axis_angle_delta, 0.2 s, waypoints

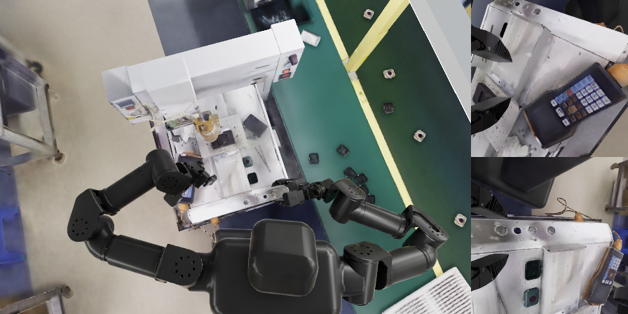R 251 -56 7, -1 60 -80, 94 28 19, 55. L 320 221 79, 25 -23 -94, 68 74 0, 56. Camera 139 101 1267, 20 1 -98, 3 -100 -1

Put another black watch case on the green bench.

right position: 2.9 2.8 -0.4; rotation: -0.39 0.85 -0.37 3.9; gripper: 5.6
left position: 0.0 0.0 0.0; rotation: -0.46 0.86 0.24 0.1; gripper: 5.6
